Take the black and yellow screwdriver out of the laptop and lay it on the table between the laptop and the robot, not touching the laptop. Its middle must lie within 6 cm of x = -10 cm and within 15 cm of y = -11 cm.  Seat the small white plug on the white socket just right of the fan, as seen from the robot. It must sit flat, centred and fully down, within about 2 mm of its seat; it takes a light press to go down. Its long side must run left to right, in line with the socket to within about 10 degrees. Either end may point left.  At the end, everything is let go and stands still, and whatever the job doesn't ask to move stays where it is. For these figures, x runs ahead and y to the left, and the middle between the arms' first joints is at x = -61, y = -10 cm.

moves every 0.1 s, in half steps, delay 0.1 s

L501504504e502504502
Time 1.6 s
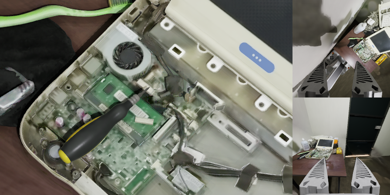C568 R513648217557534575580497440118e398610099 L430613310505600497599496514119e407511242

L505518517505506503500e510512508
L515540534507512507500e522526518
L523560547510518510500e531540527
L533578557512524512500e538554531
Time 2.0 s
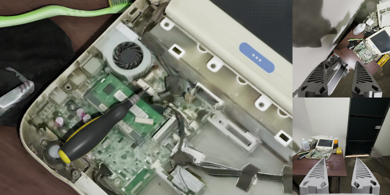C568 R513648217557534575580497440118e398610099 L432618314502600501600498508119e409515244

L546592563514530512500e543566535
L558606562514534510500e545578536
L573618555512540508500e547588534
L587628541511546504500e544596530
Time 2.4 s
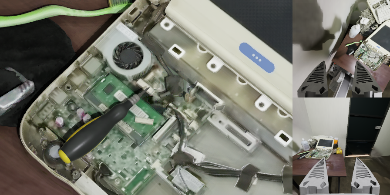C568 R513648217557534575580497440118e398610099 L442636327496599512599506486119e417528250

L598634524508548500500e541600523
L605634507504548499500e536604520
L607632486501548496500e530604517
L604626468499548494500e524596508
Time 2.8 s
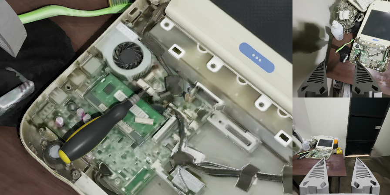C568 R513648217557534575580497440118e398610099 L462661332501598518588507454119e425547255

L595614456497544493500e519590503
L582600450495536493500e513580502
L566582449495530495500e508568500
L549560458495522495500e506550499
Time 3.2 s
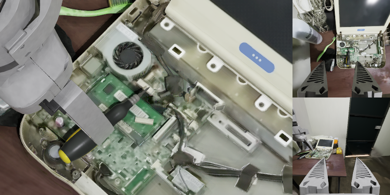C568 R513648217557534575580497440118e398610099 L480682324511598514571502430119e429563255

L529536472495514497500e502532500
L512516488498506498500e502514500
L501506496
hold
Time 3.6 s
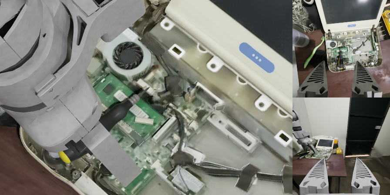C568 R513648217557534575580497440118e398610099 L486688320514598511565499424119e429569255

hold
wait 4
L500504500502500500460
L502510502502500498460
L509508504504498497460
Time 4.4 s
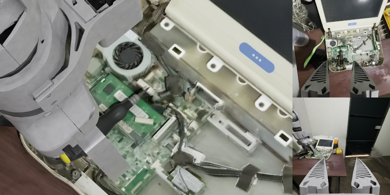C568 R513648217557534575580497440118e398610099 L485690319514598511565500424086e429569255

L509506504502498498467e504508491
L507506503502500498477e503510493
L506510497
L506508499
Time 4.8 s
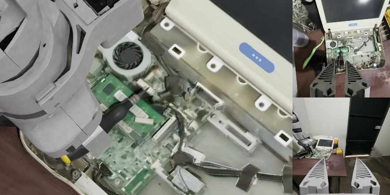C568 R513648217557534575580497440118e398610099 L486691320515598512566500425040e430570254

L505506503
L503506504
L503506504
L503504506
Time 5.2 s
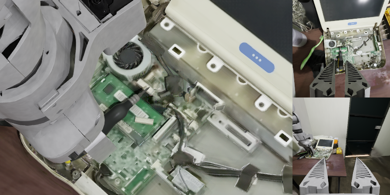C568 R513648217557534575580497440118e398610099 L486692319515598512565500424040e430571254

L503504506
L501504504e502496498
L501504504e501496496
L501504504
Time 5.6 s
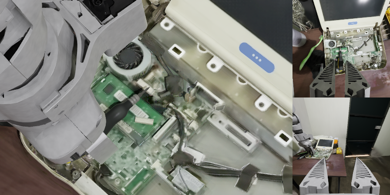C568 R513648217557534575580497440118e398610099 L487693319515598512566499425040e430572254

L501506504e503498493
L501506504
L501506504
L501504504
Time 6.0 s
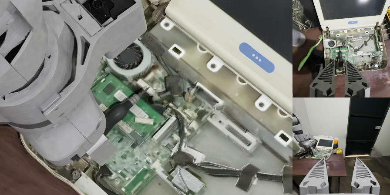C568 R513648217557534575580497440118e398610099 L486694319515598512566499425040e430573254

L501504506
L501504506
L501502504
L501500504e503496493
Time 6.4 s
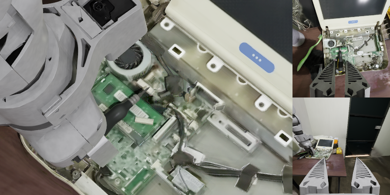C568 R513648217557534575580497440118e398610099 L487695319515598512566499425040e429574254

L501498506
L501498506
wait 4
L498500500502500500494e501492496
L500500500502500500494e503492495
L504496499500500498488
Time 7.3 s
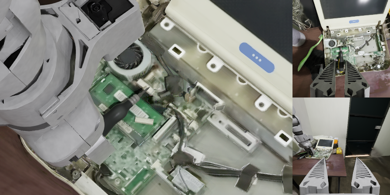C568 R513648217557534575580497440118e398610099 L486696320515598513566500425036e430573254

L504498499500500498488
L500500498500500500488
L500500498500500500488
L500500498500500500489
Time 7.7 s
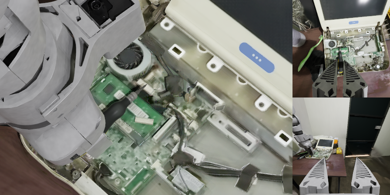C568 R513648217557534575580497440118e398610099 L487695320516598513566500425021e430573254

L500500500500500500490
L502500500500500500494
L500500500500500500494
L498502498500500500494
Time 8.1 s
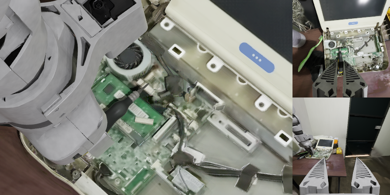C568 R513648217557534575580497440118e398610099 L487695320516598513566500425020e430572254

L498502498500500500504
hold
hold
hold
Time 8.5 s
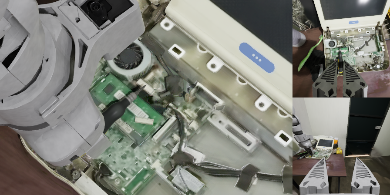C568 R513648217557534575580497440118e398610099 L486695320516598513566500425020e430572254

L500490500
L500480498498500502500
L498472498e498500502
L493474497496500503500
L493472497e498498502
